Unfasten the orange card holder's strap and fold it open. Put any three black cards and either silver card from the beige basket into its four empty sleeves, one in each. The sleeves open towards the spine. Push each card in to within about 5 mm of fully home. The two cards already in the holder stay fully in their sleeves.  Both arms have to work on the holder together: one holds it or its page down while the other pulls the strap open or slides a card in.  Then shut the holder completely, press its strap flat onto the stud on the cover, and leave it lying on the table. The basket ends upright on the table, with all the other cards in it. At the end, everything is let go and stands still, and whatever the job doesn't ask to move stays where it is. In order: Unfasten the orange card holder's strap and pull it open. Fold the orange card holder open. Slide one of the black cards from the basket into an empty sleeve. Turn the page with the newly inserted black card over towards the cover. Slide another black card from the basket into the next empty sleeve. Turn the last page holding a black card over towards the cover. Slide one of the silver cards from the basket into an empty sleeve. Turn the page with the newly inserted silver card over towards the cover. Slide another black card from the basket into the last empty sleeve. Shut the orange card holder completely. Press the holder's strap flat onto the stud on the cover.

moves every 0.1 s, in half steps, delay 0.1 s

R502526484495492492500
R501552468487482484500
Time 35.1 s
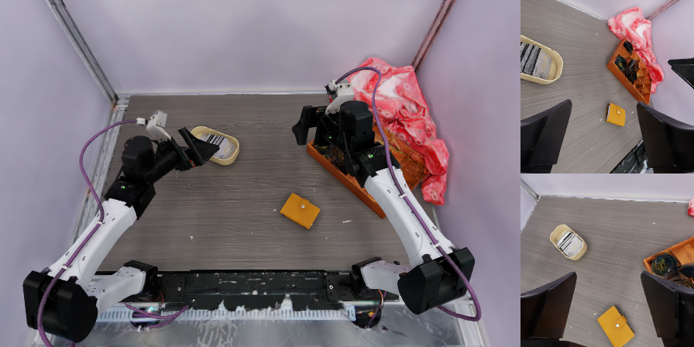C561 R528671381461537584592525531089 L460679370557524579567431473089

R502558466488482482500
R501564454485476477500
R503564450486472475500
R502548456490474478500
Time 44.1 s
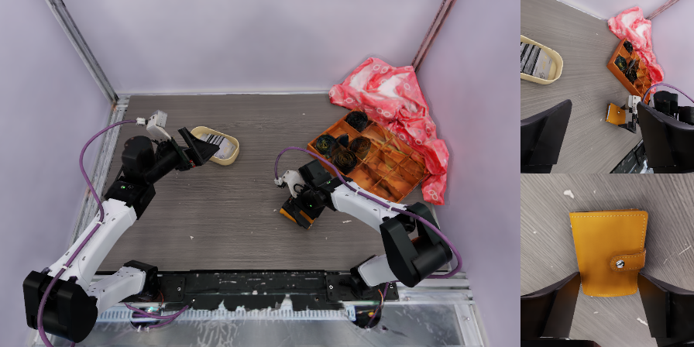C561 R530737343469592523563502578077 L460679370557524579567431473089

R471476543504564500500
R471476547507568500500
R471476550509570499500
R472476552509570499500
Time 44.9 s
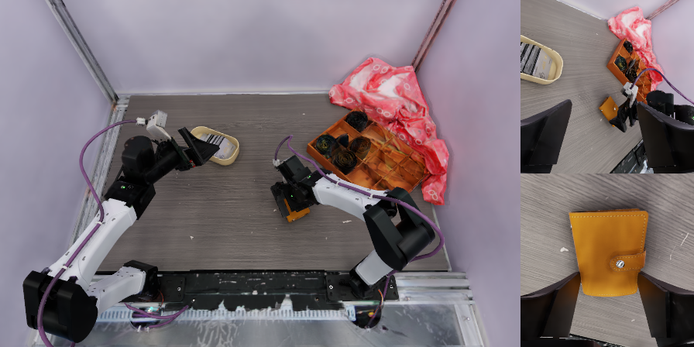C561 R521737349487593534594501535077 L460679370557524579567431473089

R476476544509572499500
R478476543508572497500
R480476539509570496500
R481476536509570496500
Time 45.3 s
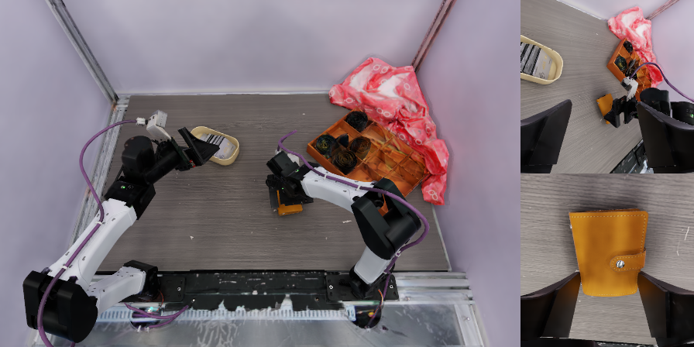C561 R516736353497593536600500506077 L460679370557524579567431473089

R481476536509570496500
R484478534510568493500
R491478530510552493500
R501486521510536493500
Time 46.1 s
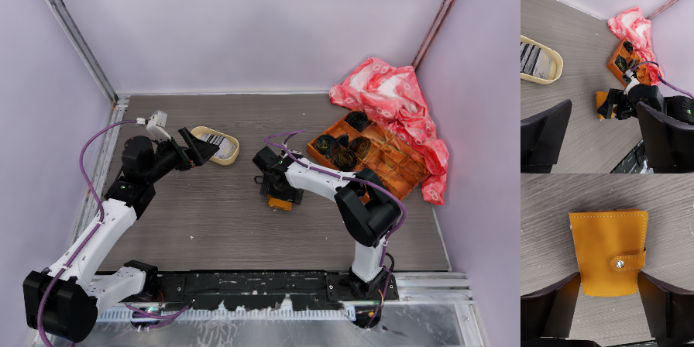C561 R512736357510593535596500472077 L460679370557524579567431473089

R507506515509508492500
R507506515510506493500
R509506513510506493500
R509504513509506492500
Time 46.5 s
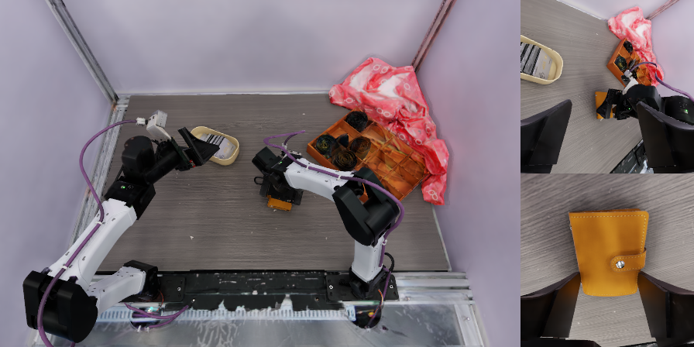C561 R512738357510593535596500472077 L460679370557524579567431473089

R509502513509506492500
R510502515509506492500
R510502515509506492500
R510502515509506492500
R509502513509506492500
R509502513507506493500
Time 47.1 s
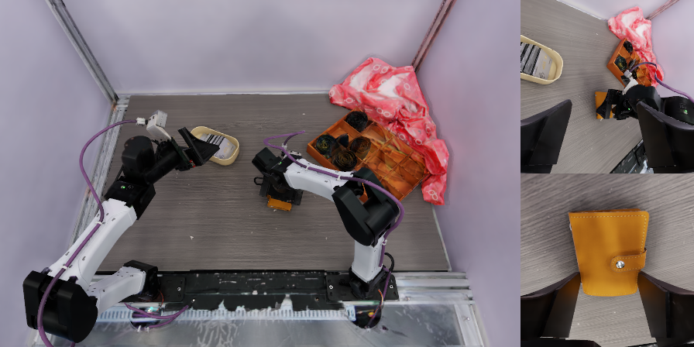C561 R512737357511593535596500472077 L460679370557524579567431473089

R509502513507506496500
R509502513505506497500
R508502512505504497500
R507502510505504497500
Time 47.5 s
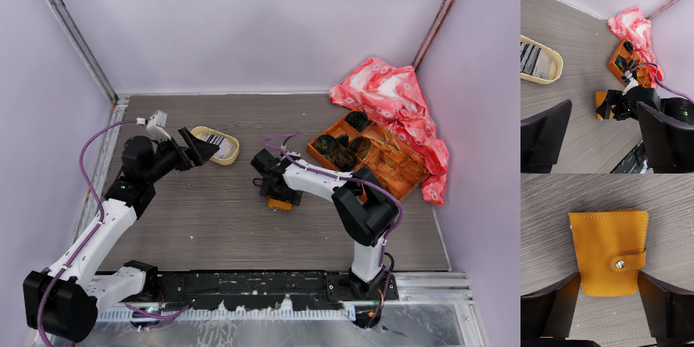C561 R512737357512592537596499472077 L460679370557524579567431473089

R507502510505504497500
R507502510503504498500
R507502510503504498500
R507502510503504498500
R507502510503504498500
R507502510503504498500
R507502510503504498500
R507502510503504498500
R503500505503504498514
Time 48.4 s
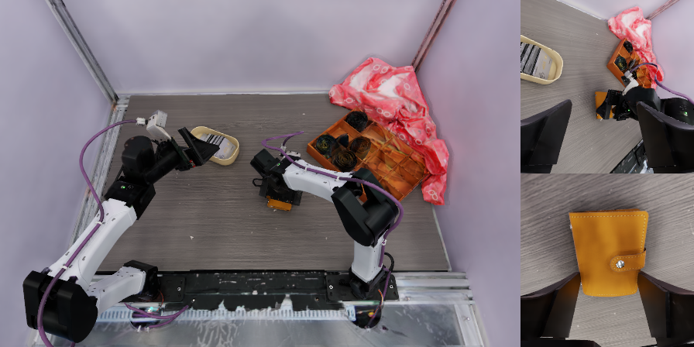C561 R512737357512592537596499472077 L460679370557524579567431473089

R501498502503504498512
R500498500503504498510
R498490494
R496474491
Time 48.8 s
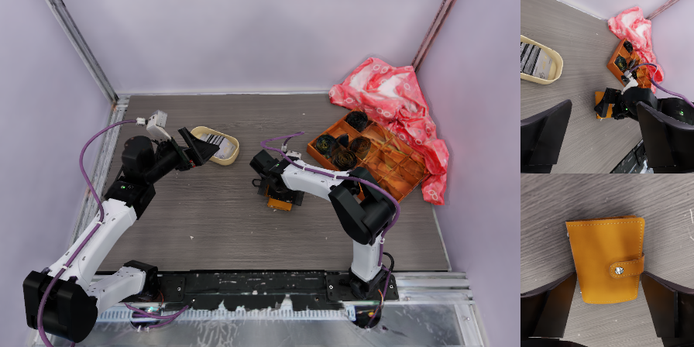C561 R513739359516590539595497468088 L460679370557524579567431473089

R497458488495496503500
R494444487495496503500
R492430488496496505500
R493432493500480507460
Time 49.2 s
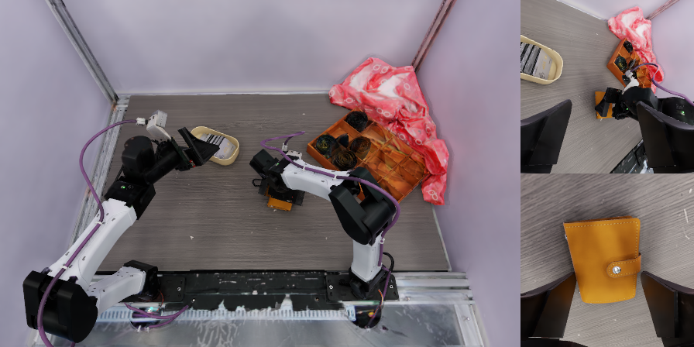C561 R513737359518591539594496467088 L460679370557524579567431473089

R495438492504464509460
R499442491508450512460
R499448491509442513460
R491452494510436515460
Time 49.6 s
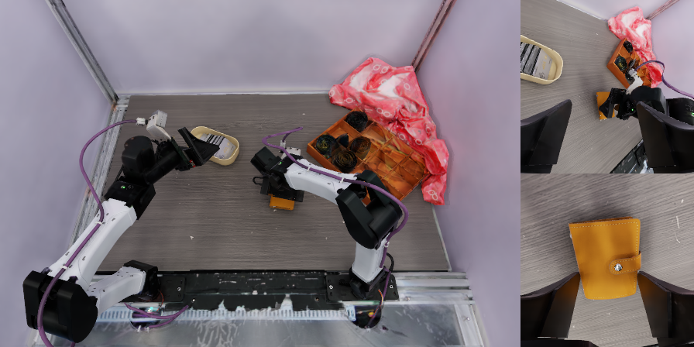C561 R514733358512590543598496481079 L460679370557524579567431473089

R487454501509434518490
R486456504509434518490 L519524497497502499460
R484454505512434518460 L538546497492504498460
R482456505509446518460 L538548497492504498460
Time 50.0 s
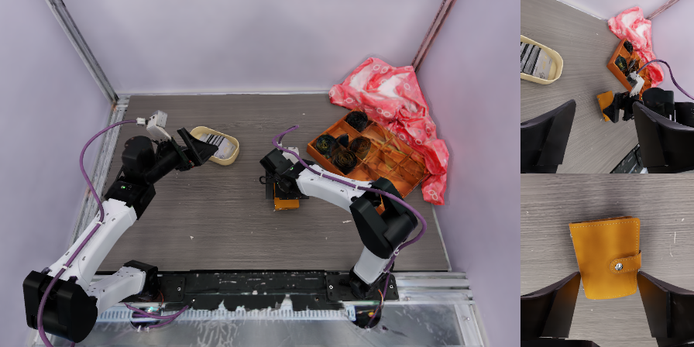C561 R516732358499589546600499505078 L462681369558524578567431472051

R479456504512446518460 L545558499490502499460
R479454504512444518490 L546556501493500497460
R482458502510452520490 L540538503498500497468
R482454502510448520490 L544548502495500496489
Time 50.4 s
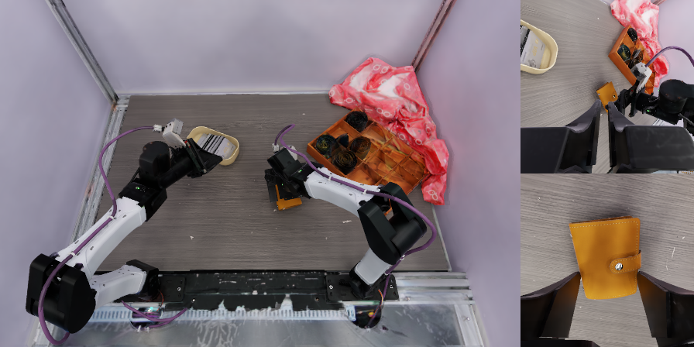C561 R517731358488588547597501524078 L469691368560531574567430475000

R480452506513444520490 L545546504496500493500
R479456504512450518490 L541536504498500494500
R479454501513448520490 L544546502496500493500
R478454502514444522490 L547546503496500493500
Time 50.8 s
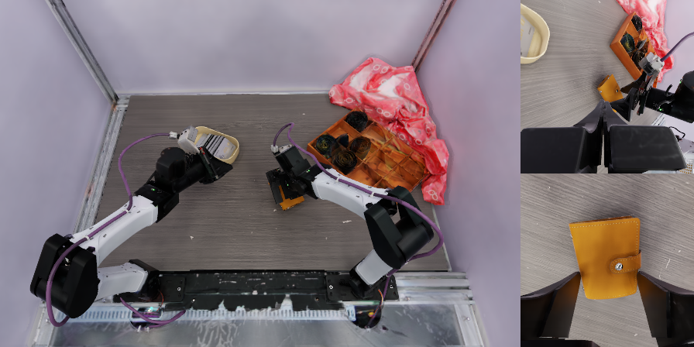C561 R517731359478586545592502540078 L475700367561535571566428478000

R479454501513450520490 L541532504498500494500
R481452503516446521490 L546542501497500495500
R478452502517442522490 L549542502496500493500
R477454501514448522490 L543532501498500494500
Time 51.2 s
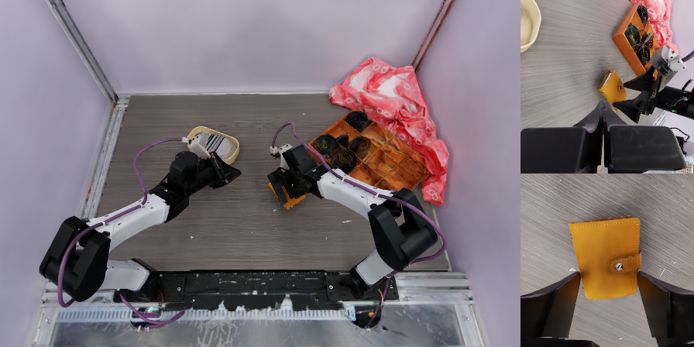C561 R518730360468585542583503555078 L482707367562537569566427480000

R478454502517446522490 L548544497494500494500
R478454502517442522490 L553544497496500493500
R477454501517448522490 L545530499497500492500
R478456500517446522490 L549534499496500493500
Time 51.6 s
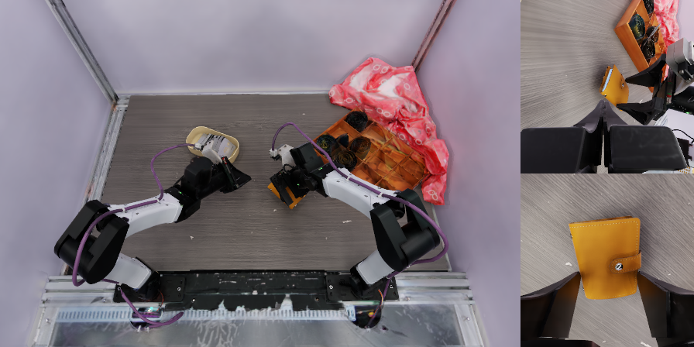C561 R520730361459583538572504569078 L489717365564541565566427483000

R475458497517446522490 L549524502497500492500
R476458496515446523490 L552518502499500491500
R476460496515450523490 L552514502500500493500
R475462495514454522490 L546500508502500492500
